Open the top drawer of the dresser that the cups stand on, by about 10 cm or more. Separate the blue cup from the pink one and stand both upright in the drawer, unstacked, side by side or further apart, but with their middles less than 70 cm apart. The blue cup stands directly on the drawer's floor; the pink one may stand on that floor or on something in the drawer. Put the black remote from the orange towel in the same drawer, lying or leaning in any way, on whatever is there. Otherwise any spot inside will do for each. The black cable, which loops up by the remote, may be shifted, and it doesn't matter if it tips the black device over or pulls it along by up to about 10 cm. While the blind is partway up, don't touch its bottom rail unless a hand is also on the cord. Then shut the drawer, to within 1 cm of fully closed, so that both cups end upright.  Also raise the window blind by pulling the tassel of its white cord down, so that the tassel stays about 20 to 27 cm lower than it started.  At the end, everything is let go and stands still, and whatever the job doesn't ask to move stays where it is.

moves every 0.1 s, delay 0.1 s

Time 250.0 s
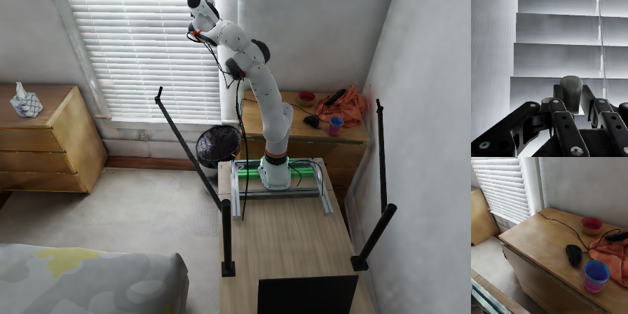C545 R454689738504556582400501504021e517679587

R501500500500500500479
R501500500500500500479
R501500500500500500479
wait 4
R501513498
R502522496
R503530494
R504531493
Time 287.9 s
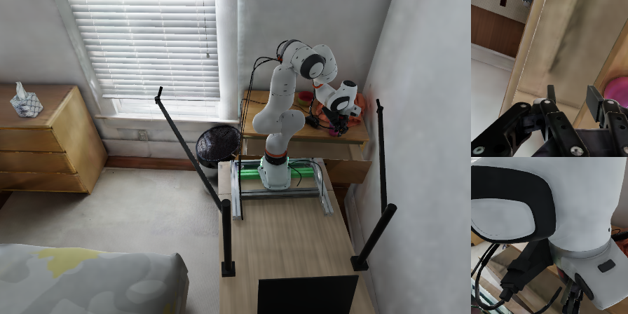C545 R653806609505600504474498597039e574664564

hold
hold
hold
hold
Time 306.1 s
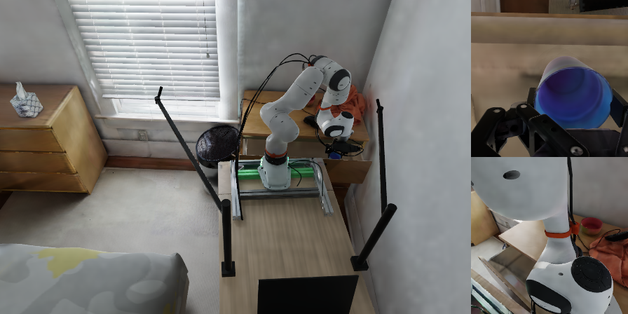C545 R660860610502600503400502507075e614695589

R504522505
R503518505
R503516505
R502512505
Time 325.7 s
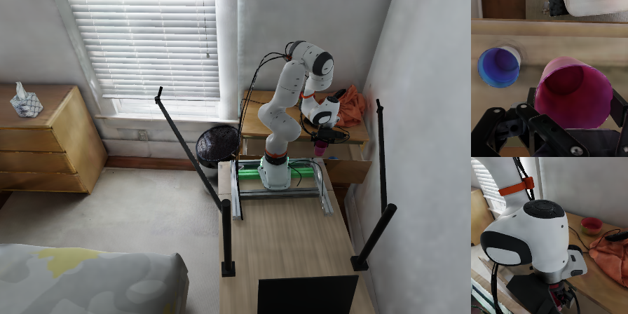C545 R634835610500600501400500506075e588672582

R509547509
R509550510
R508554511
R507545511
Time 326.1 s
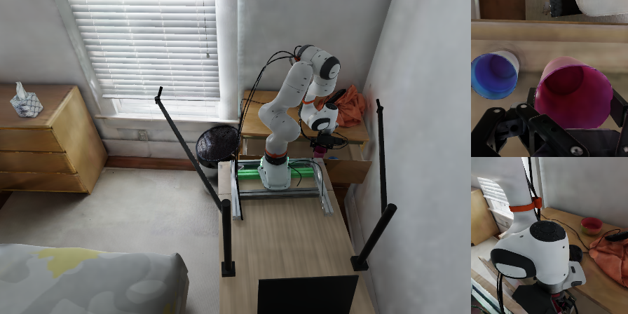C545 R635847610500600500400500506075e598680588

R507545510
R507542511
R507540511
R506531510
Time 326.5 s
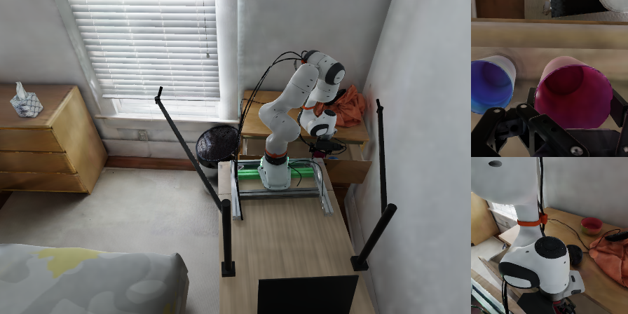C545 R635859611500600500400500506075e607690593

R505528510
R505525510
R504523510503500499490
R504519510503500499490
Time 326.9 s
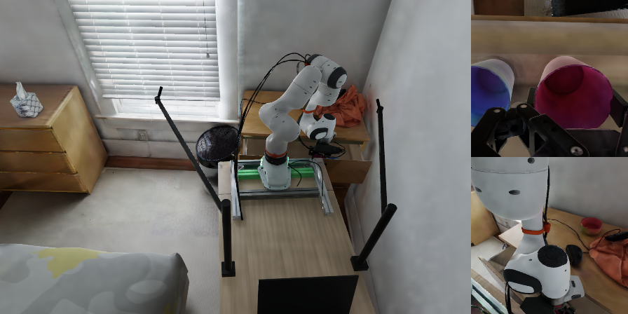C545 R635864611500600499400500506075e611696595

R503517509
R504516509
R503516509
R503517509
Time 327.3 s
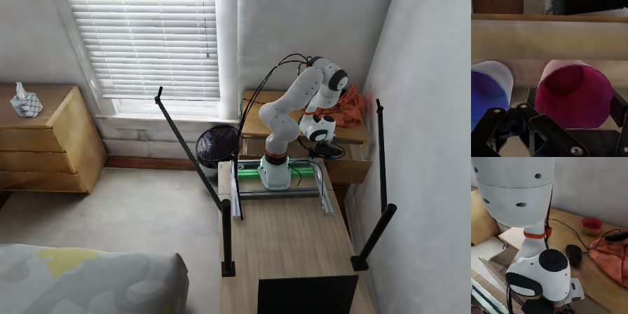C545 R636867611500600500400500507075e613699596

R502518509
R502515509
R502512509
R502510509
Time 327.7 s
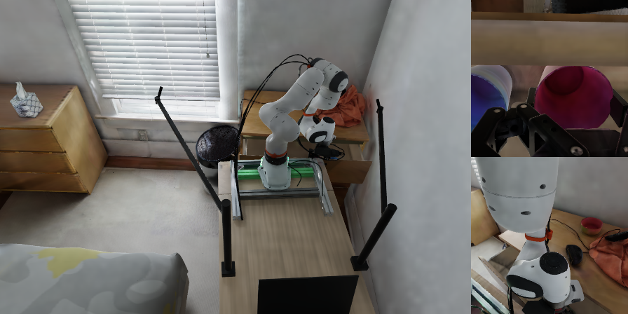C545 R636870611500600500400500507075e615702596

R503508509
R502507509
R502506507
R501505505
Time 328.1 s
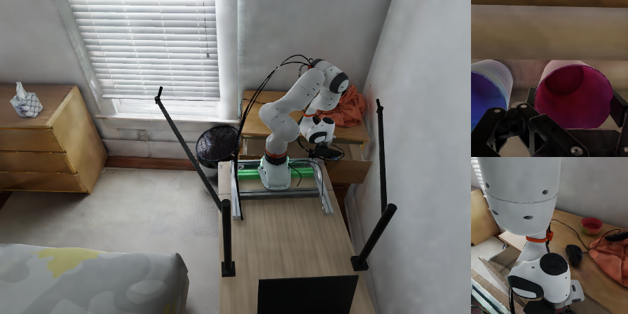C545 R636871612501600501400500507075e616703596

R500503502
R500502502
R500502502
R500502502
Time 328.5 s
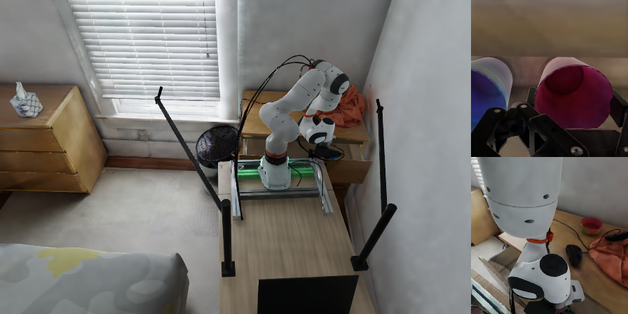C545 R636871613500600502400500507075e616704596

R500502502
R500502501500499499514
R500502501500499499514
R500502501500499499514
R499502501500500500507
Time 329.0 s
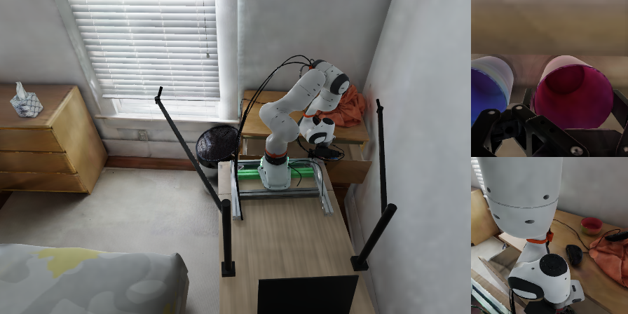C545 R637872613501600502400501506089e616704596

hold
hold
hold
R500498500
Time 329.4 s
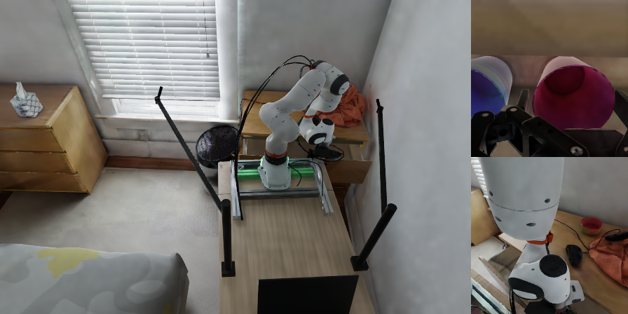C545 R637872613501600502400501506089e616704596

R500498500
R500498500
R500498500
R499489499
R499479499
R499464499
R497451497
R494434495
R492422494
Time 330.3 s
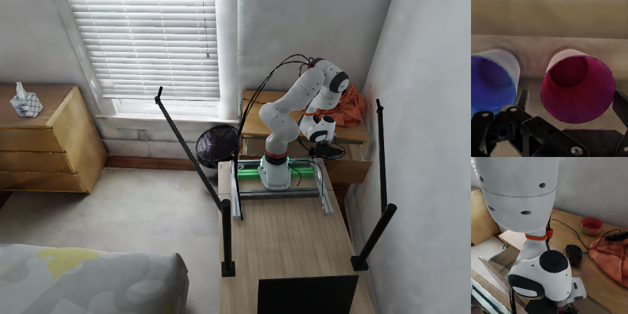C545 R638864614503600503400502506089e612696593

R490413493
R489431492
R488430490
R489430492
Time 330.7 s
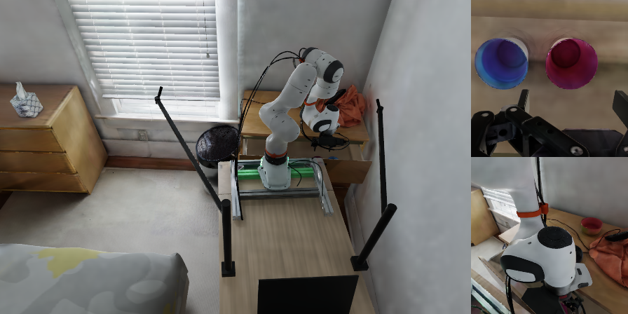C545 R639847615502600504400502505089e601682587

R490424495498502500500
R494419505499503498500
R495417514500505496500
R497422526500506493500
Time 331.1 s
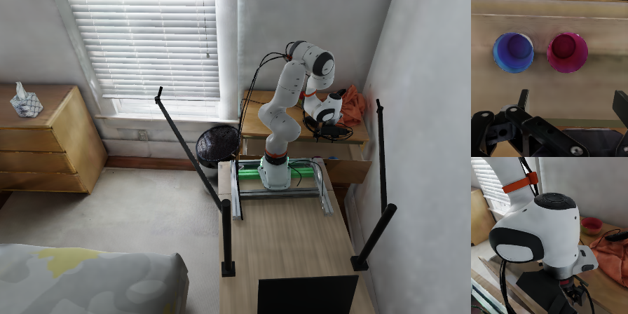C545 R640825617504600503400504507089e583669578

R499429534501508492500
R502440543501509490500
R507448549501510490500
R509459549500510490500
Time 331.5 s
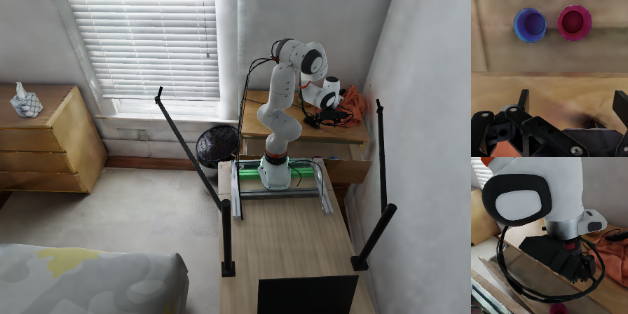C545 R642806630515599504402515513089e570664571

R510467546500510491500
R511472543500509492500
R508482528500507495500
R509484529499507495500
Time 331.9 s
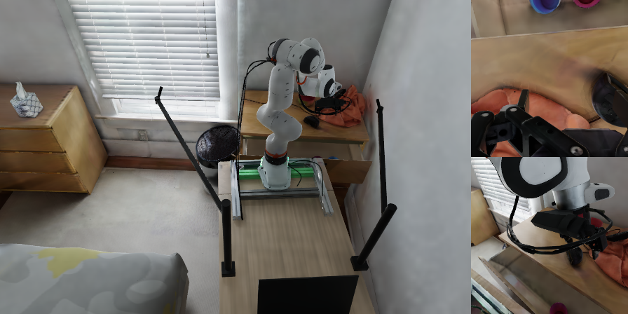C545 R645796643525597505405524521089e568664571

R510485531499507495500
R512483539499507493500
R509488531499506495500
R510490534499506495500
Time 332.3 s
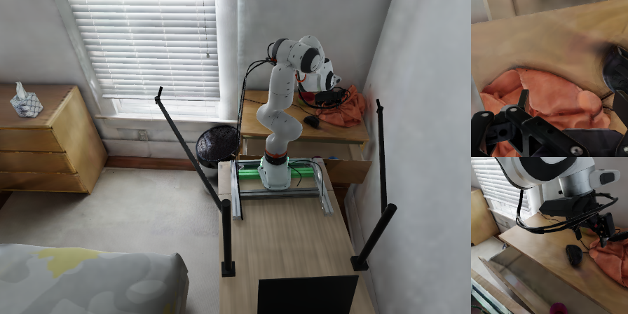C545 R647791652532595504408530526089e568664573

R511492536499507495500
R514491543499508493500
R511495534499506495500
R511498537499506495500
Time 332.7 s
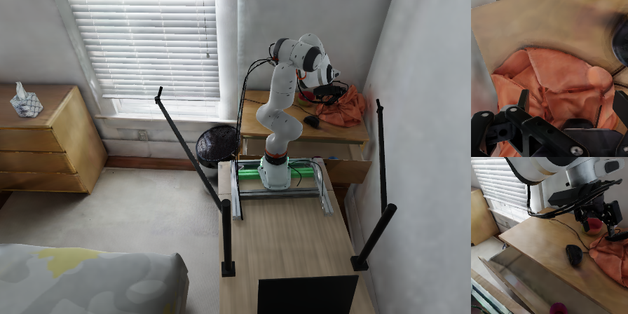C545 R650787662539592503412536531089e571665577

R513500539499507495500
R516500545499508493500
R512501536498506495500
R513504538499506495500
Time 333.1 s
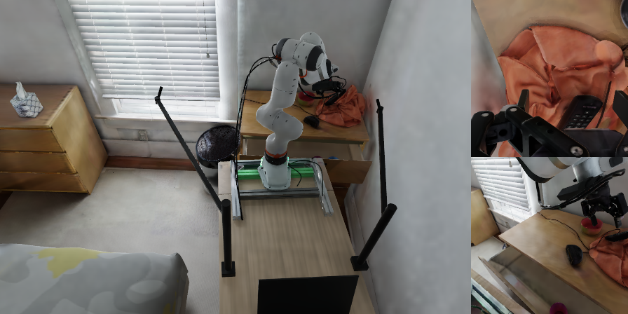C545 R653786671543590502415540535089e574668582

R514507540499506494500
R517508546499507493500
R513508536499506495500
R514510538499506495500
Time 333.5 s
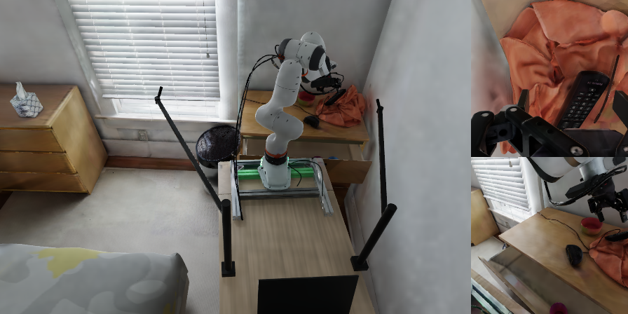C545 R656786684549587501420545540089e578672590

R517511540499506494500
R519511545499507492500
R516510535499506494500
R515511536499506494500
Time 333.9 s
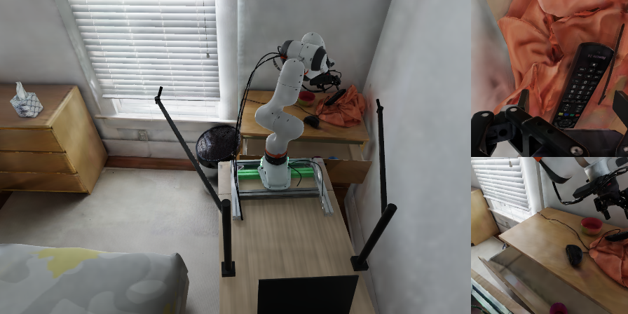C545 R659788694554584499424549544089e582678598

R515510534499505494500
R516509533499505494500
R514509530498505495500
R512508525498505495500
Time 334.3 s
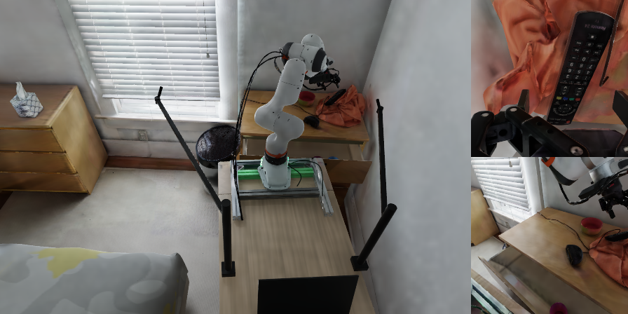C545 R662790703557582498428552546089e584683606

R511507521498504496500
R510506518499504496500
R508505515499503497500
R508505512499503497500
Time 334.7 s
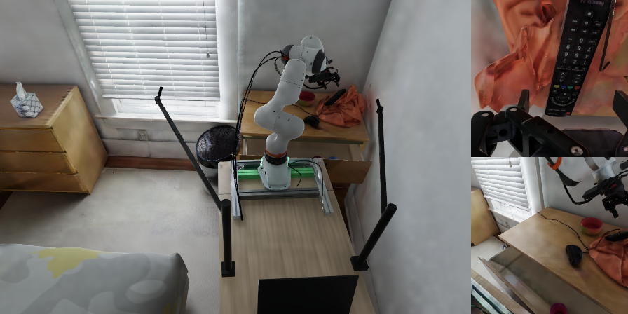C545 R664791708560580497431553548089e585688610

R507505511498503497500
R506505510498503497500
R505505510498503497500
R504504507498503497500
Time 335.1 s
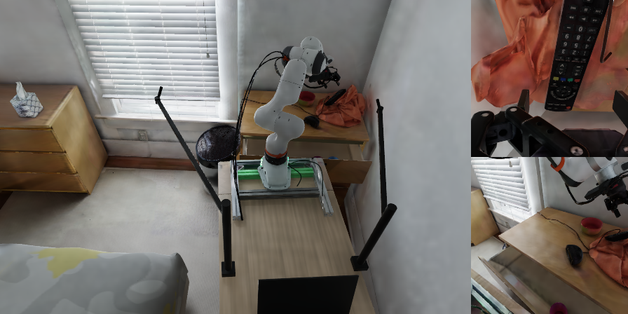C545 R665792711561579496432554549089e585691612

R503504504498502498500
R503503502498502498500
R503503500498502499500
R503502499498502499500
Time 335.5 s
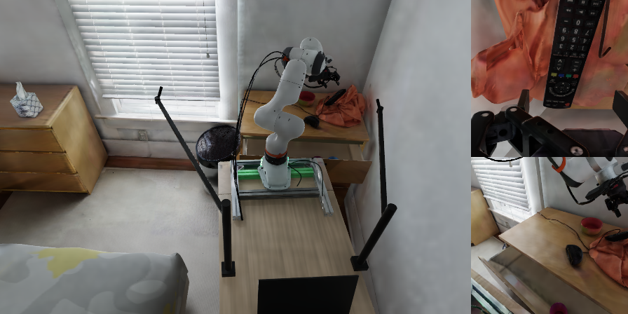C545 R666792713561579496433555549089e585692614

R502502499
R501503500
R500503500
R499502500
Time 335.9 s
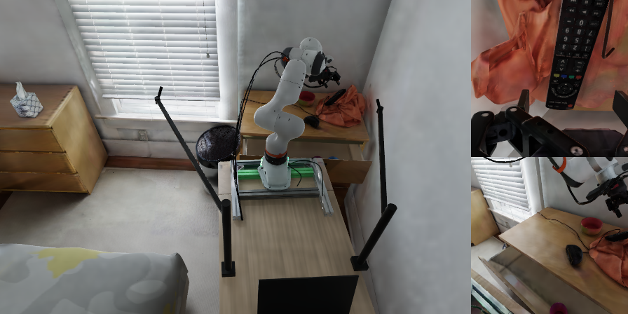C545 R666792712562578494434557549089e585693615

hold
hold
hold
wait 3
R505511499501503500472
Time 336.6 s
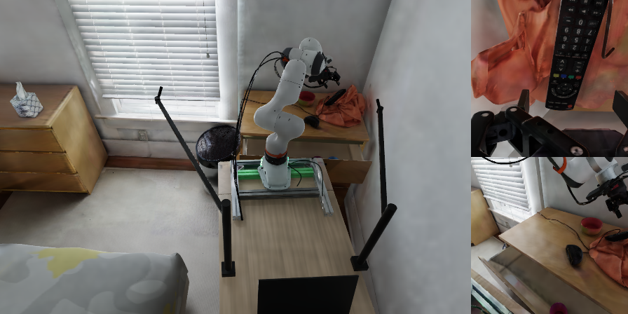C545 R667793712562578493434557549089e585694615

R512522498502505500472
R518531498502506500475
R522537500503507499485
R521535503503505499495
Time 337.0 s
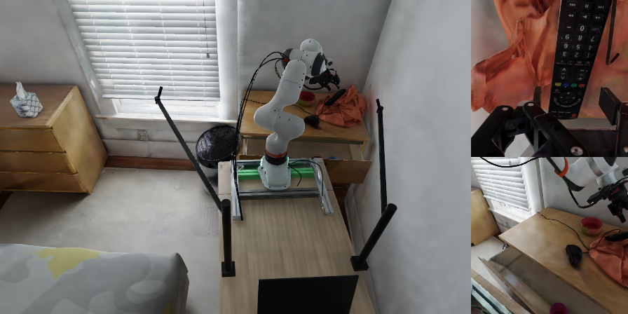C545 R669797710562578491437557553062e587696616

R520530506503503500500
R516525506
R514522504
R505516497503498500500
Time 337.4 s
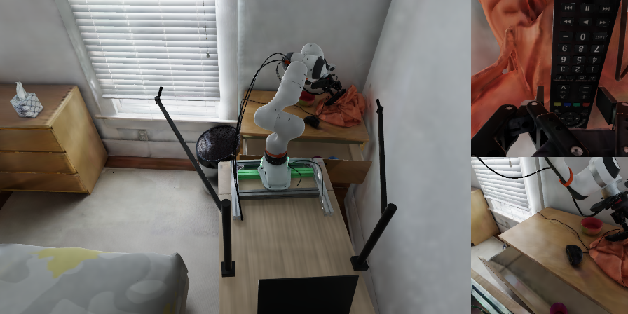C545 R675807709562577488440557556059e589702620

R496511491503498500500
R489506485
R483502480
R479498475
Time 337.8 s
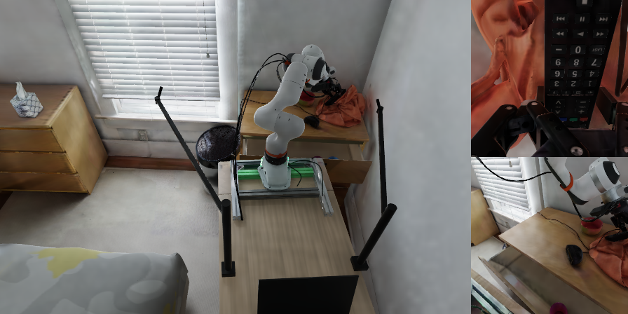C545 R674811708562578489440556557059e589703620

R477495473
R480494478
R481494478
R482495479
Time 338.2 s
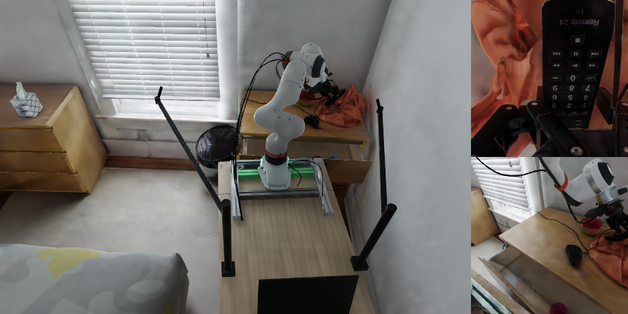C545 R670811703562578489441556558059e587698618

R483496479
R486496483
R487496485
R488495486501497500500
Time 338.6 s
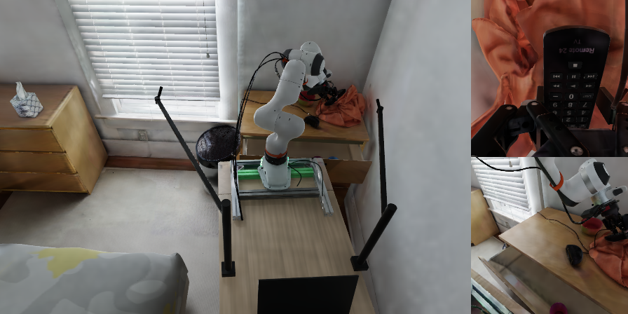C545 R667811699562578488441556558059e586695616

R488496487501497500500
R488496487501497500500
R488496487501497500500
R489496489501497500500
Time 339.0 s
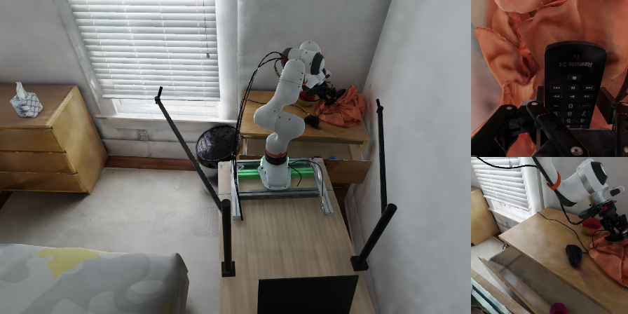C545 R665811697562578488441556558059e585693615

R491496490501497500500
R493497491501497500500
R494498492501497500500
R495498493501497500500
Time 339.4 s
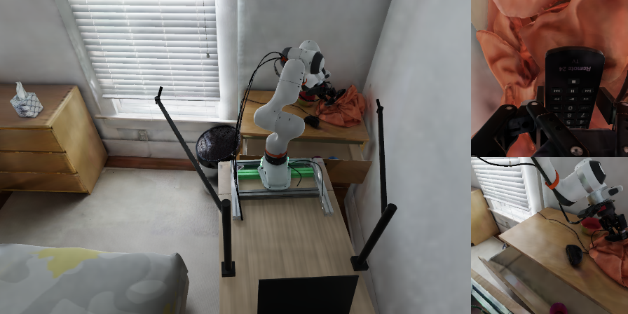C545 R664810696562578488441556558059e584692614

R495498493501497500500
R495498493
R496499494
R497500495
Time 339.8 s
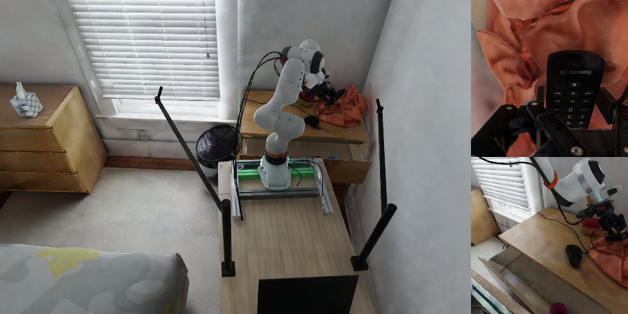C545 R663810695562578491439556557059e584690613

R499501497
hold
R501502501
R501502502
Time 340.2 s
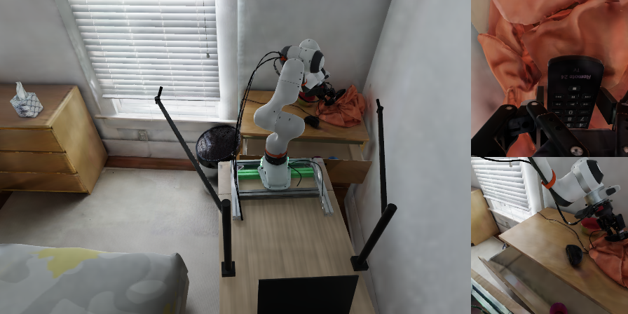C545 R662809694562578491439555556059e583689612

R502501502
R502501502
R502501502
R502501502
R502501502
R502501502
R502501502
R502501502
R502501502
R502501502
R501501502
R501501502
R501501502
hold
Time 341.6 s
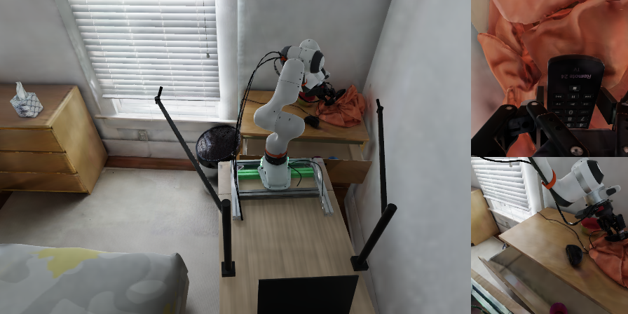C545 R663810694562578491439556557059e583689612

hold
hold
hold
hold
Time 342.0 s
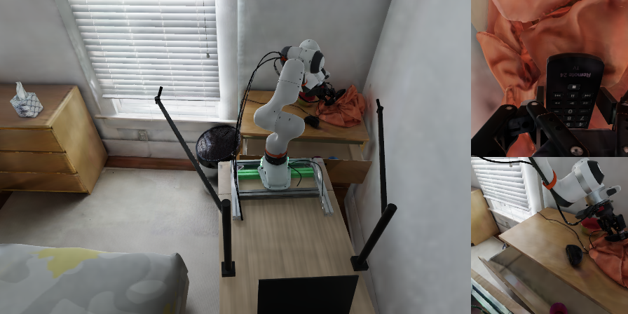C545 R663810695562578491439556557059e584690613

R499500499500500500460
R499500499500500500460
R499500499500500500460
R497501499500500500460
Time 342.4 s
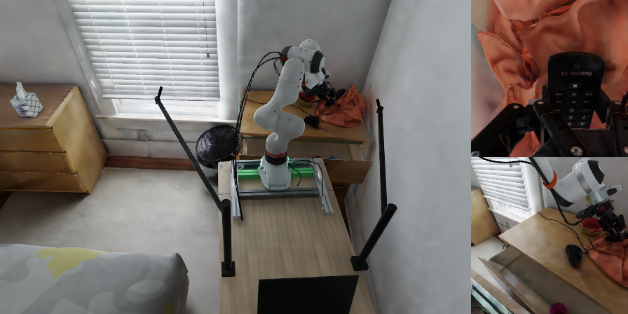C545 R663810695563578491439556557050e584690613

R497501499500500500460
R498501499500500500460
R497501499
R498501499
R498501499
R498501499
R497494499
R497488499
R497478498
R497469498
R497454498
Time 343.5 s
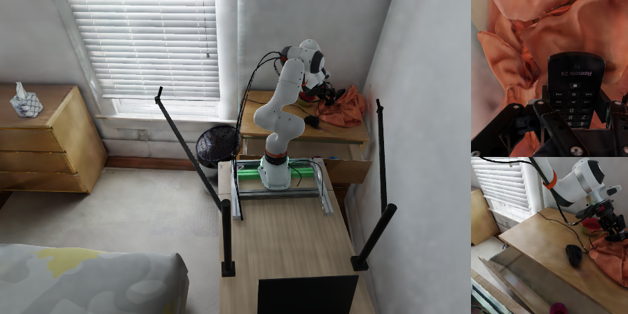C545 R663809695563577491439556557050e583689612

R497442497
R497441495
R497445494
R496460493
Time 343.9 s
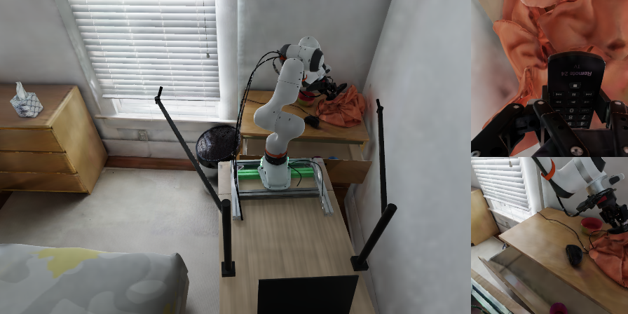C545 R663796696564576492440556558050e581685609

R496475492
R497485493498500502490
R497489494498500502490
R498489495
